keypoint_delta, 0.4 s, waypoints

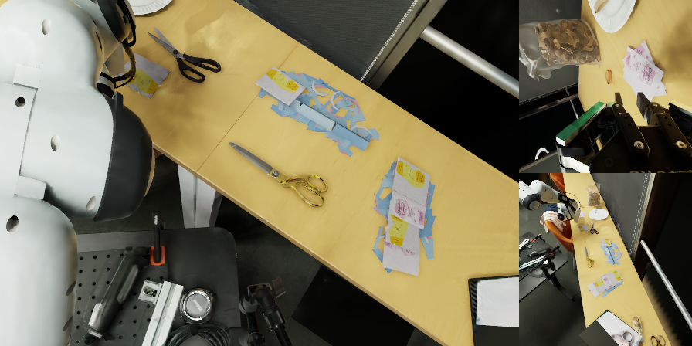R -339 775 629, -44 41 80, -1 89 -46, 29. Camera 852, 14 93 35, 99 -15 0

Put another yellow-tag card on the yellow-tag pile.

R503484482496507495497498498
